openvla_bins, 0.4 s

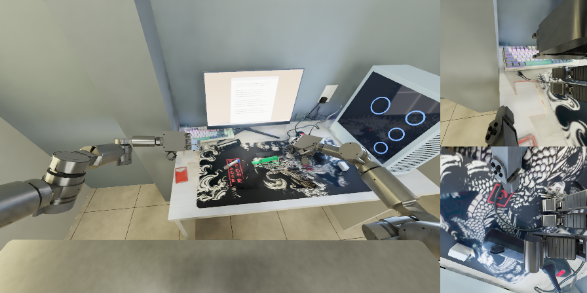R 461 62 854, 29 74 61, 3 63 -78, 58, tips -60 -58 142, -74 -124 140, -51 -144 139, -6 -90 64. L -203 17 825, -23 34 91, 82 -43 37, 93, tips -60 63 142, -80 166 130, -58 193 128, -11 105 32. Base. Camera 686, 1 -69 -72

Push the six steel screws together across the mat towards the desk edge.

125 130 126 129 127 125 126 128 128 128 128 128 128 128 128 128 128 128 128 128 128 128 128 128 128 189 128 128 128 128 128 128 128 128 128 128 128 128 128 128 128
